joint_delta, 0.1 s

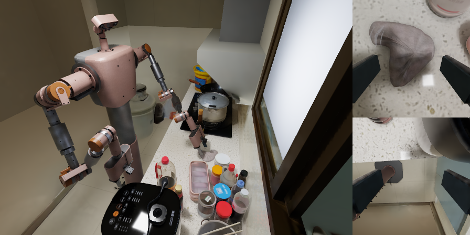R joints 115 -75 -80 -118 18 143 -2, 306 -408 194, 2 2 -100, 1 -100 -2, 78. L joints -121 -102 151 -62 2 71 -58, 602 59 51, 46 -4 -89, -9 -100 0, 78. Camera 718 -812 907, -28 78 -56, 94 34 0

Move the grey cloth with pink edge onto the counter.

L495501503515496488498500
